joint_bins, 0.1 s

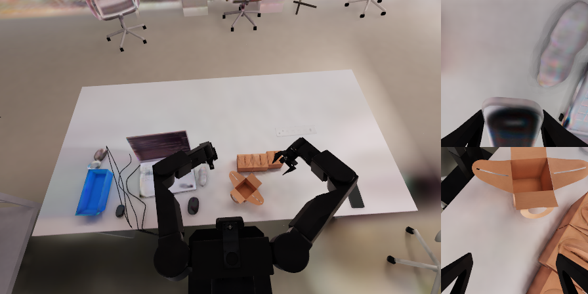R joints -90 48 113 -71 22 66 -68, 418 -316 206, -35 55 -76, 84 54 0, 83. L joints 78 -13 -101 63 -54 -58 50, 529 78 118, -5 -7 -100, -24 97 -6, 53. Camera 11 21 1311, 45 -1 -89, -6 -100 -2

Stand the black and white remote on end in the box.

128 128 128 128 128 128 128 213 132 130 131 129 136 120 137 111
